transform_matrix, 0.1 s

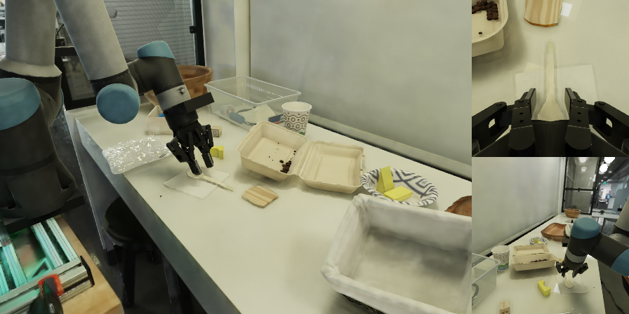R 341 -107 45, 8 -41 -91, -98 -19 0, 37. Camera -61 -685 417, 59 67 -45, 74 -68 -3
matrix: 0.175 -0.981 0.083 0.341 -0.891 -0.193 -0.410 -0.107 0.418 -0.002 -0.908 0.045; gripper: 0.037

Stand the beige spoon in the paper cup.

matrix: 0.174 -0.981 0.083 0.341 -0.888 -0.193 -0.418 -0.110 0.426 -0.001 -0.905 0.038; gripper: 0.028
